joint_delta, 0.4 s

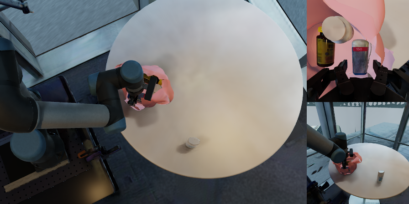R joints -191 -80 131 -141 -90 31, 438 52 79, 0 -1 -100, -66 -75 0, 60. Camera 345 -320 1395, 11 23 -97, 90 -43 0

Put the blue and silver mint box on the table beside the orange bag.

R500517506476500500499
